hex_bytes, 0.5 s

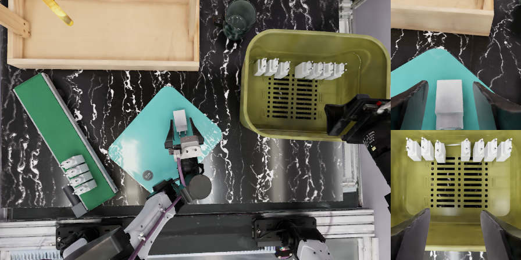R 333 466 54, 2 63 77, 100 0 -3, 56. L -15 662 31, -15 9 98, 99 1 15, 51. Camera 741, 4 100 1, 100 -4 0

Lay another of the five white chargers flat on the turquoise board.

8008008008008008005B19D14EA85A7C35087F75A2
